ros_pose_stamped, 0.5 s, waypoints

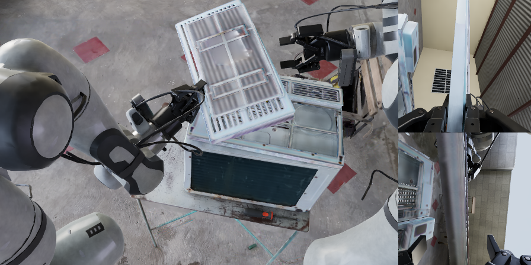R 547 -182 531, 4 97 -24, -5 25 97, 85. L 481 24 471, 71 -68 20, -3 25 97, 23. Camera -114 30 1152, 55 0 -83, 0 -100 0
right_pose: {position: {x: 0.5474, y: -0.1825, z: 0.5305}, orientation: {x: -0.007, y: 0.789, z: 0.614, w: 0.029}}
right_gripper: {position: 0.0854}
left_pose: {position: {x: 0.4815, y: 0.0241, z: 0.4713}, orientation: {x: 0.559, y: 0.294, z: 0.247, w: 0.735}}
left_gripper: {position: 0.0234}

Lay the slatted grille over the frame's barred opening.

right_pose: {position: {x: 0.5492, y: -0.1276, z: 0.5137}, orientation: {x: -0.006, y: 0.790, z: 0.613, w: 0.034}}
right_gripper: {position: 0.0703}
left_pose: {position: {x: 0.4816, y: 0.0244, z: 0.4716}, orientation: {x: 0.559, y: 0.294, z: 0.248, w: 0.735}}
left_gripper: {position: 0.0000}
